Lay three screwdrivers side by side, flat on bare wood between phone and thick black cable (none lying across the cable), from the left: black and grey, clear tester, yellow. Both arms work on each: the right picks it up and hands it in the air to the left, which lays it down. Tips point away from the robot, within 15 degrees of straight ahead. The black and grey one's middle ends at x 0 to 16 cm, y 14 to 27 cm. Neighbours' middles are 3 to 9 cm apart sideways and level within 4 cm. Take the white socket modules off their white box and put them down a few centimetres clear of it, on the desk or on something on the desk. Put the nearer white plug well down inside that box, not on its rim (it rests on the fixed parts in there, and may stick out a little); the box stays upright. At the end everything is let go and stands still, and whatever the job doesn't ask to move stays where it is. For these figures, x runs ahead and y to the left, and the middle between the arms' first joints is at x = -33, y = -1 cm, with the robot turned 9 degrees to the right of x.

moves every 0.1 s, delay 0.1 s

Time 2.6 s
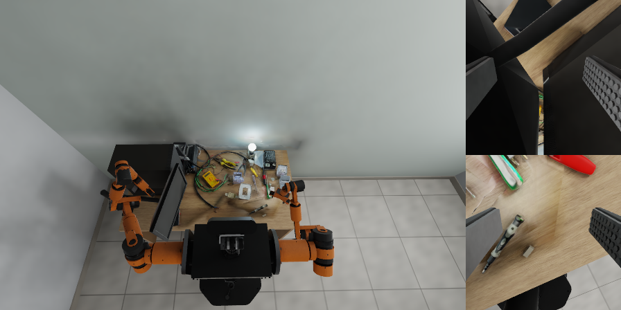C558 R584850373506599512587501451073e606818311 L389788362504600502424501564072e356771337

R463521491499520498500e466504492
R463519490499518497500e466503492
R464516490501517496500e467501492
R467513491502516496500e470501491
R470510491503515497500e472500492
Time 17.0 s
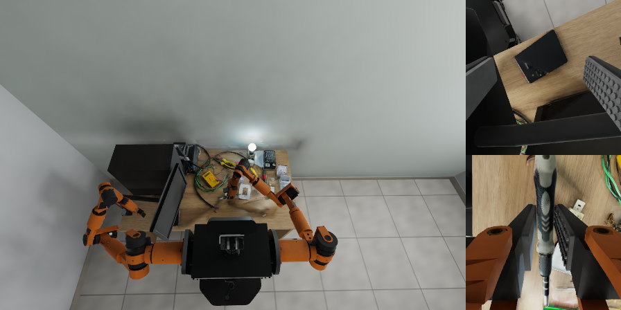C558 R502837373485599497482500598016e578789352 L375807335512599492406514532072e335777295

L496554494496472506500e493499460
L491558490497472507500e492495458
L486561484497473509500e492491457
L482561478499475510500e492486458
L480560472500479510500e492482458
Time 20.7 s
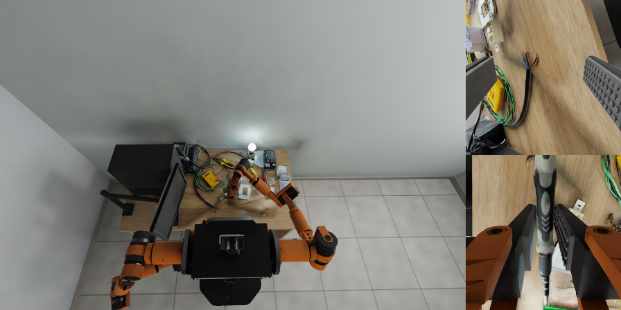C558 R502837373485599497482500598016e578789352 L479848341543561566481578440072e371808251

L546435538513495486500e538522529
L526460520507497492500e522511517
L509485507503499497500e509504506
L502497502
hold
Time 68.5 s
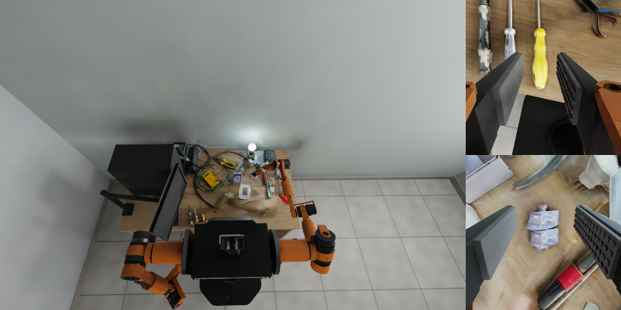C558 R550863434470591530563496577051e602804338 L459862340491591541597499524030e427817247

R522506477495514496500e507510486
R526506472495516496500e508511483
R528505470495518495500e509511482
R531504468495520494500e509511481
R531502469497520495500e509511480
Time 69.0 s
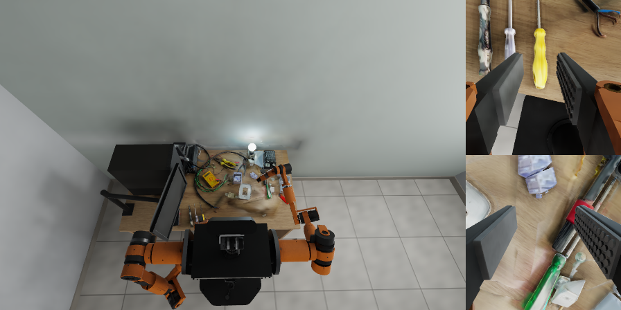C558 R565865418488595528586496551051e607810329 L459862340491591541597499524030e427817247

R530501469498520495500e509510479
R528499470499519495500e508509481
R524498473500517496500e508508483
R520498477500515497500e507506486
R515498483500511497500e504504490
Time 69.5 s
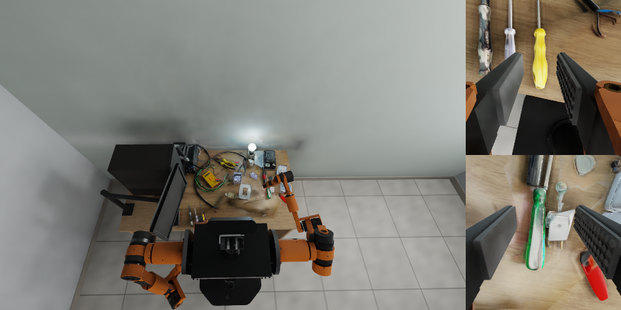C558 R580864404505596527598489518051e611814321 L459862340491591541597499524030e427817247

R509499490500506498500e502503494
R503500496e501501497
hold
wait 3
R502511505500499502500e505500498
R506533513500499506500e513500494
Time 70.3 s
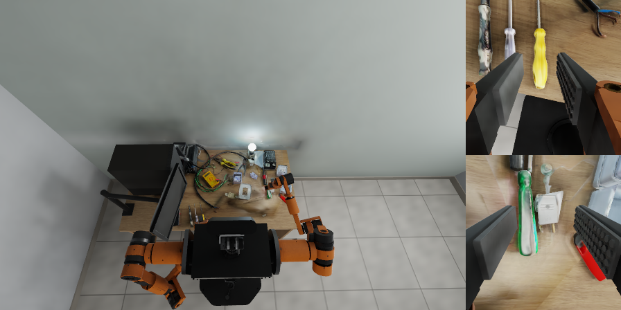C558 R582865402508596527598488513051e612815318 L459862340491591541597499524030e427817247

R509537513499500507500e513500494
R505518506499500503500e506500498
R501503501
hold
hold
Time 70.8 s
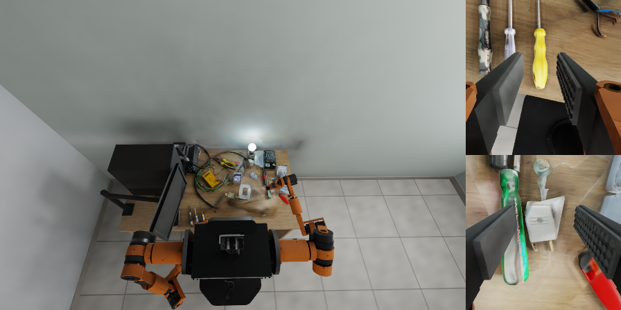C558 R585876405502597526599494513051e616815317 L459862340491591541597499524030e427817247

hold
R498500500500500500460
R496500501500500500460
R497500501500500500468
R497500501500500500483
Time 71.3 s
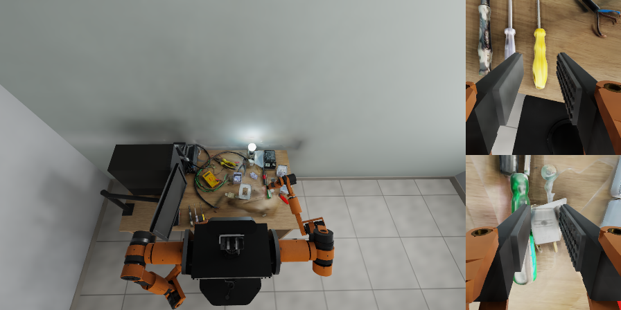C558 R583875406501596526599495514025e615815317 L459862340491591541597499524030e427817247

R498500500500500500483
R500500500500500500483
R501500506
R501499512
R500499509
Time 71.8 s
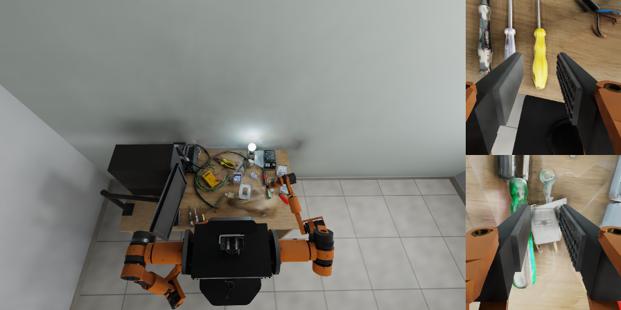C558 R583875408502596526599495513025e615814319 L459862340491591541597499524030e427817247

R500497503
R500495501
R500477500
R500459500
R500454501
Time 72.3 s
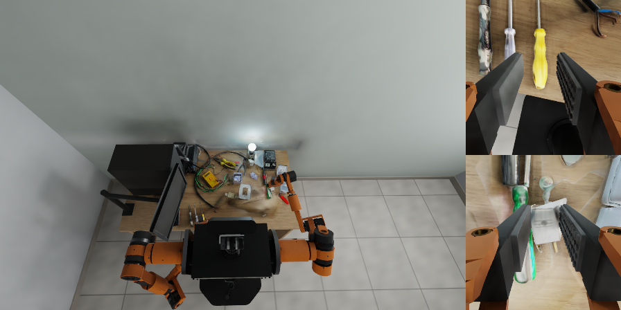C558 R583869408502597526599494514025e614813322 L459862340491591541597499524030e427817247

R500454501
R500473501
R500494501
hold
hold
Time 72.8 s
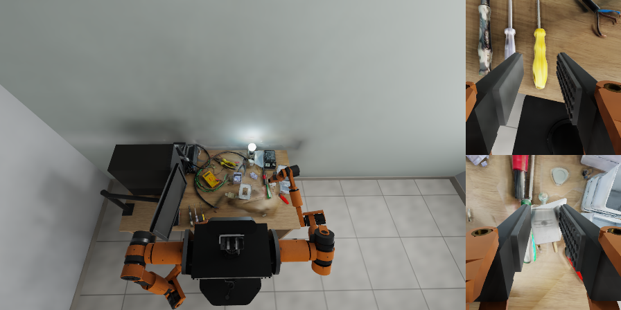C558 R583854409502596527599495514025e613809329 L459862340491591541597499524030e427817247

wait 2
R494501502e497499502
R476504509499501502490e487497510
R454507517499501504490e474493519
R435509523499500504490e463488526
R423508525499500502490e455482531
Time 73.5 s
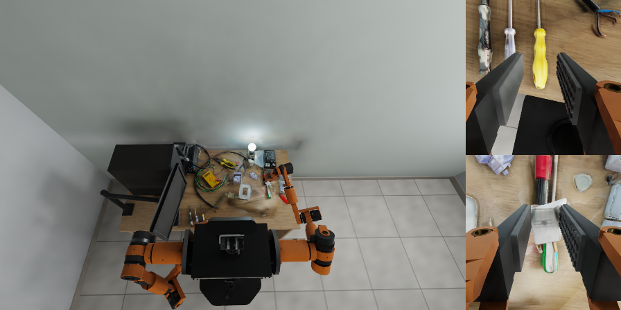C558 R566858415498597524599499512025e604806335 L459862340491591541597499524030e427817247

R418505524e450476533
R419503521500500500490e448473529
R429499520502501498490e449470525
R439496518504501496490e453470520
R454495514504502496490e461473515
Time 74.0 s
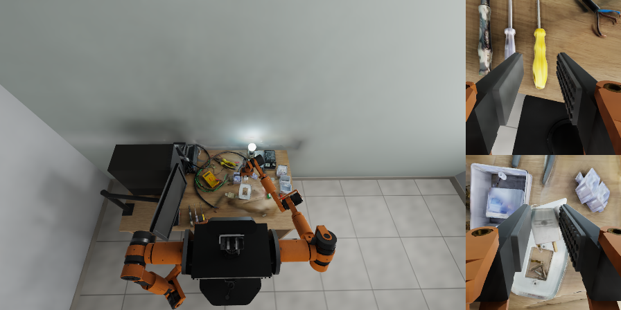C558 R527859425501597526600496509025e580794347 L459862340491591541597499524030e427817247

R467496510503502497490e470479509
R481496507503500498490e482487505
R493498502e494496501
hold
hold
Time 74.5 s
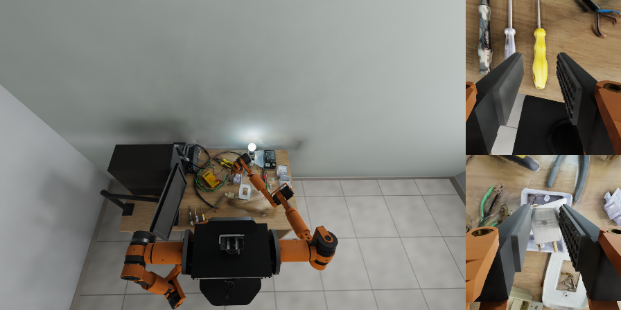C558 R517858428505595530599493507025e570787351 L459862340491591541597499524030e427817247

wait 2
R500505501500503500490e496498500
R502515502500508500490e491497499
R503517502500508500490e490497498
R500508501500504500490e494498499
hold
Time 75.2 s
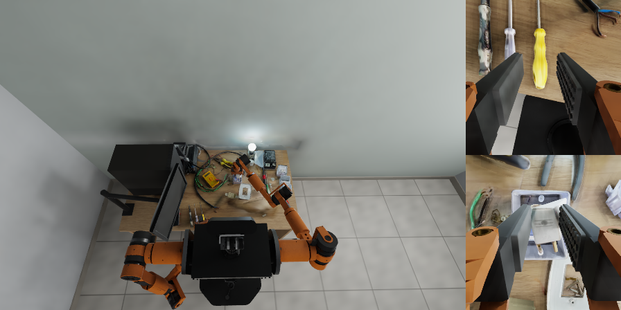C558 R519863428508595529600493497025e568786350 L459862340491591541597499524030e427817247

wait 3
R500501500
R500502500
R499502499
R499503499
R499503500
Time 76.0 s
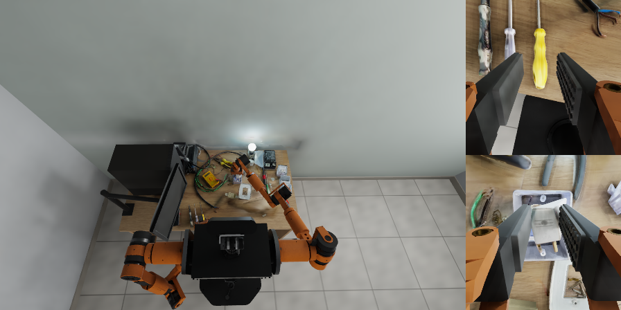C558 R518864429508595530600493497025e567786350 L459862340491591541597499524030e427817247

R500502500
R500502499
R499502500
R499502500
R500502500
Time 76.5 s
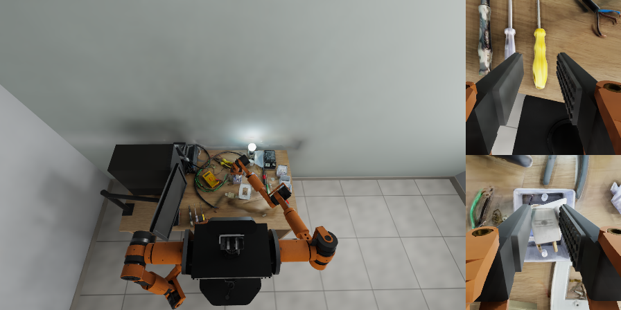C558 R518865429508595529600493497025e566786350 L459862340491591541597499524030e427817247

R501503500
R500503500e494502496
R500503500e494502496
R500503500
R500502500
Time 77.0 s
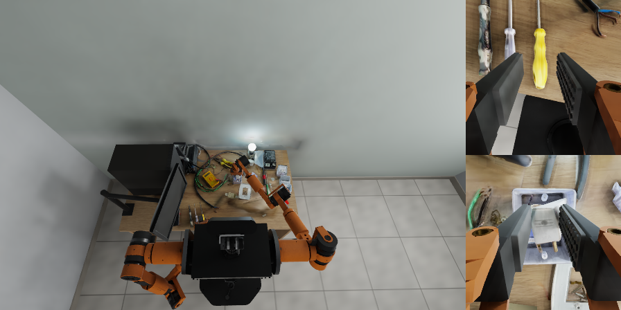C558 R518866429508595530600493497025e565787349 L459862340491591541597499524030e427817247

R500502500
R500503500
R500503499
R500503499
R500503500
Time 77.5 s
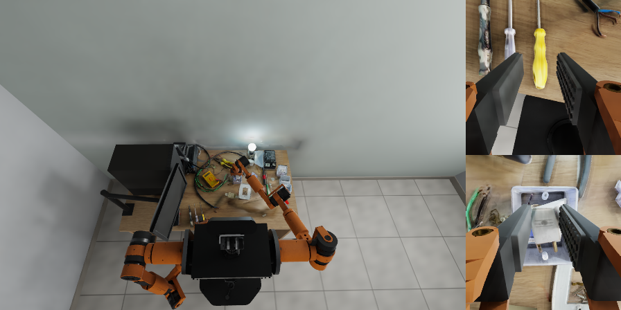C558 R518867429508595530600493497025e565787348 L459862340491591541597499524030e427817247

R500502501
R500502500
R500502500
R500503500
R500500500
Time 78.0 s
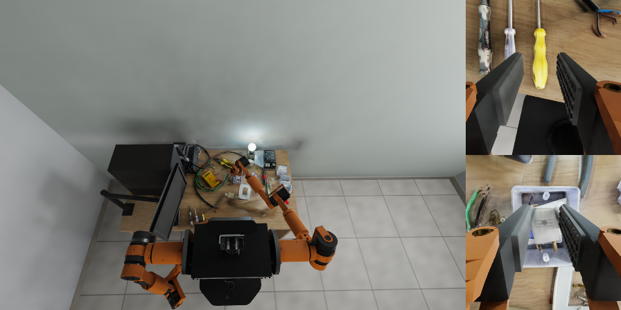C558 R518868429508595530600493497025e565787348 L459862340491591541597499524030e427817247

R500500500
hold
hold
R500501500500500500514
R500500500500500500510
R500500499500500500508
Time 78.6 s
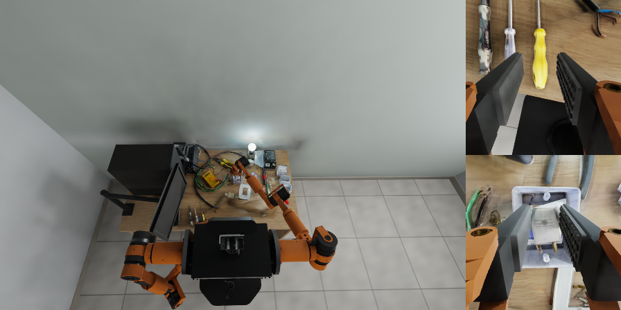C558 R518868429508595530600493497033e565787348 L459862340491591541597499524030e427817247

hold
hold
hold
R500494500
R500488500
R500473501
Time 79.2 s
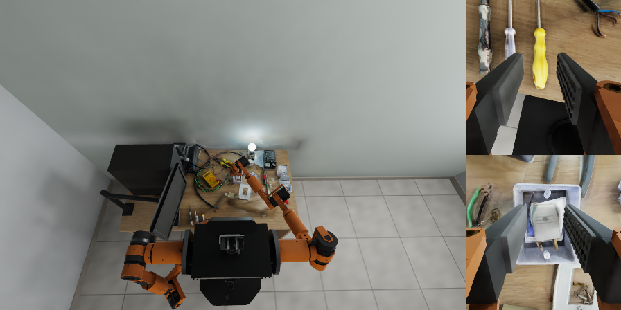C558 R518866428508595530600493498033e565786349 L459862340491591541597499524030e427817247

R500460500
R500453500
R501450501
R500470501
R500493501
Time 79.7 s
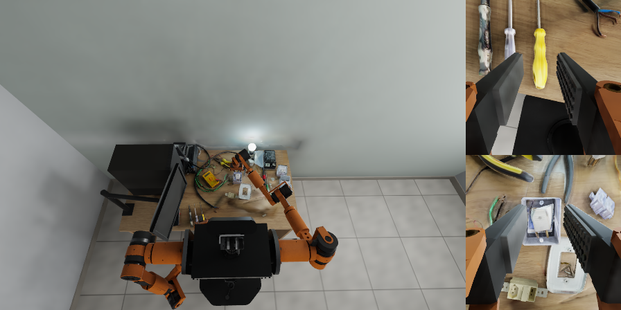C558 R517846429508595530600493497033e567783352 L459862340491591541597499524030e427817247

hold
hold
hold
hold
hold
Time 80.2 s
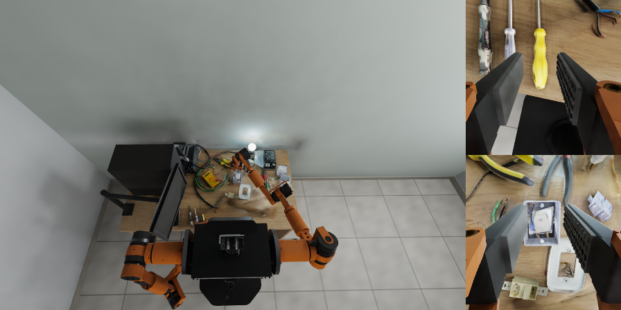C558 R517844429507595530600493497033e567782353 L459862340491591541597499524030e427817247

hold
hold
hold
hold
hold
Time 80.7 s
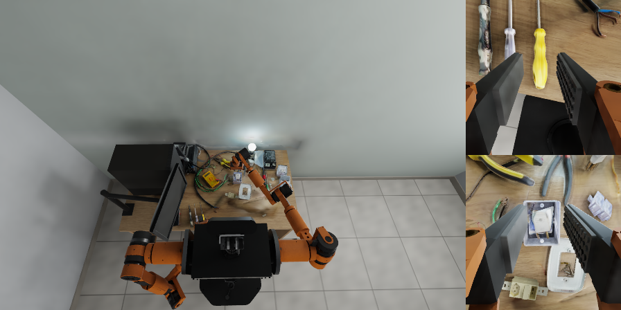C558 R517844429507595530600493497033e567782353 L459862340491591541597499524030e427817247

hold
hold
hold
hold
hold
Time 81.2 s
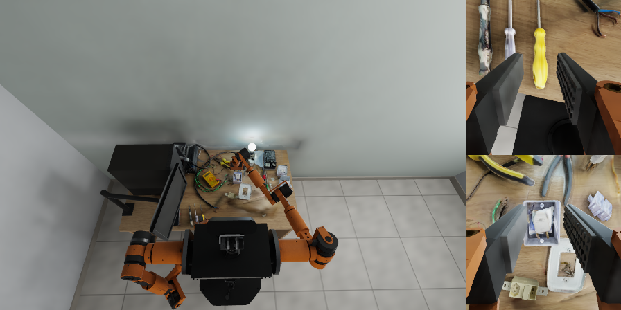C558 R517844429507595530600493497033e567782353 L459862340491591541597499524030e427817247

done
